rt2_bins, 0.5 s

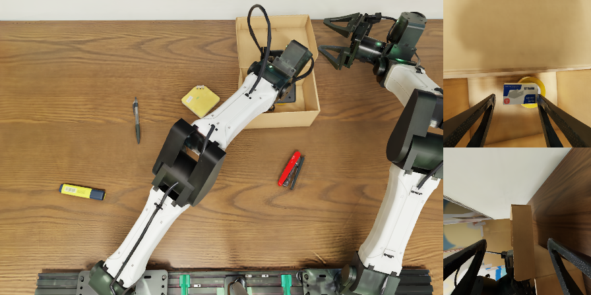R 605 -243 129, 50 85 -15, -9 -12 -99, 90. L 490 -111 45, 44 -14 -88, -4 -99 14, 64. Camera 66 34 789, 33 -1 -94, -1 -100 0

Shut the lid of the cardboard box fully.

0 128 128 129 128 128 128 0 119 138 168 130 132 129 73
